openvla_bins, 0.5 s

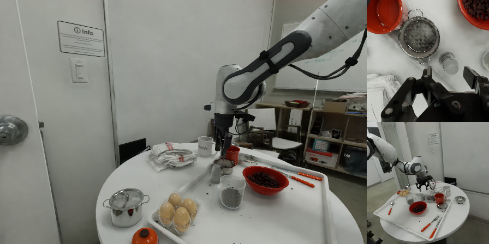R 153 125 738, -5 97 24, 16 24 -96, 57. Camera 424, 3 -97 -24

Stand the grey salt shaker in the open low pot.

118 136 121 128 128 128 168
